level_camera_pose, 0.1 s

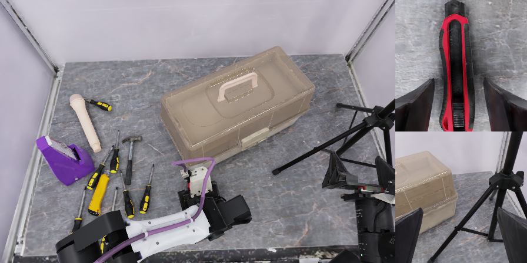R 323 537 206, 10 -13 99, 99 2 -10, 89. L -6 823 176, -21 77 60, 95 1 32, 56. Camera 842, -1 89 45, 100 1 0
R581634302510487599599502490089 L499706294479577560595501532056

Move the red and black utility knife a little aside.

L498706294479577560595502532049
